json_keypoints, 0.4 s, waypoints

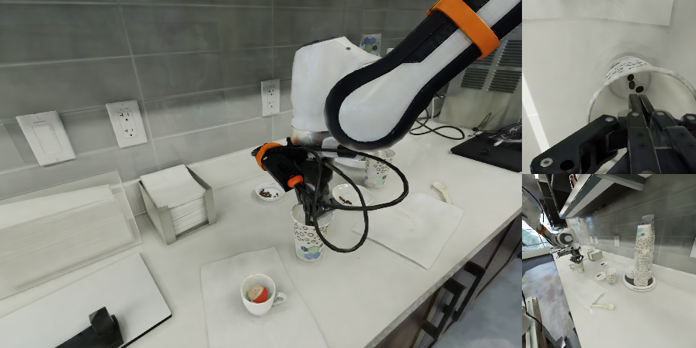R 491 192 92, -2 -1 -100, 95 -33 -1, 5. Camera 231 544 447, 67 -56 -48, -66 -75 -3
{"arm": {"points": [493.1, 193.6, 211.9, 479.0, 196.1, 92.1, 502.4, 188.1, 91.7]}}

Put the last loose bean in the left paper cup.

{"arm": {"points": [491.0, 191.7, 209.7, 480.7, 195.3, 89.7, 499.8, 188.5, 89.6]}}
